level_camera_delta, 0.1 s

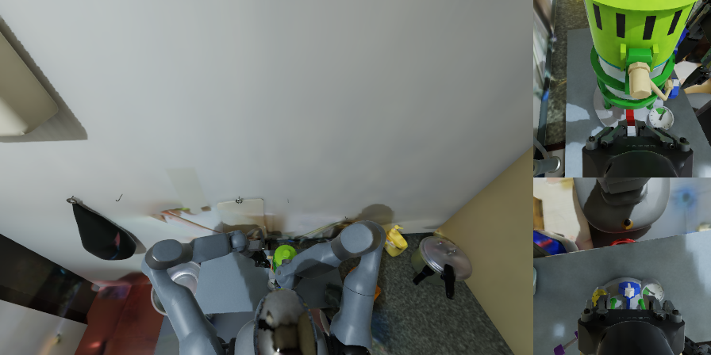R 84 1146 335, 1 99 17, -99 -1 13, 55. L 9 1163 441, 53 84 -9, -15 -1 -99, 14. Camera 1313, 0 72 70, 100 1 0

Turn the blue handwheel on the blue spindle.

R494505498499502501501 L500500500500500500497
